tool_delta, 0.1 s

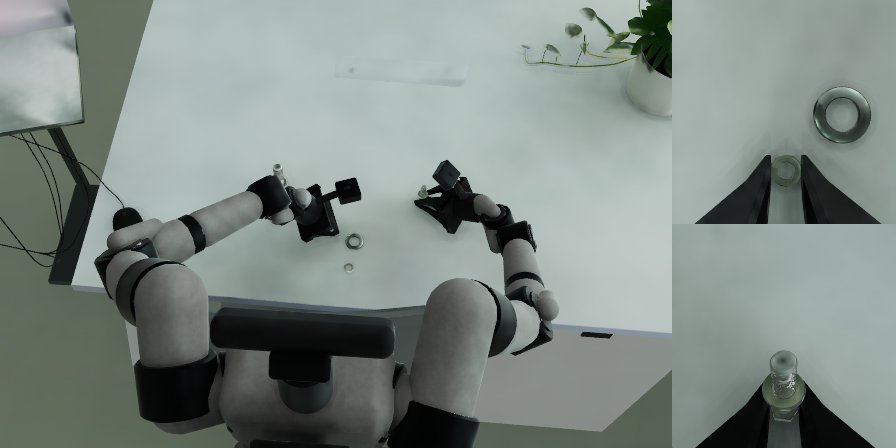R 176 1285 824, -77 46 44, 50 0 87, 17. L -8 1283 757, 48 87 12, 25 0 -97, 19. Camera 1297, 0 86 51, 100 0 0

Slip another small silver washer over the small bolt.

R498501498500500500483 L500500500500500500496
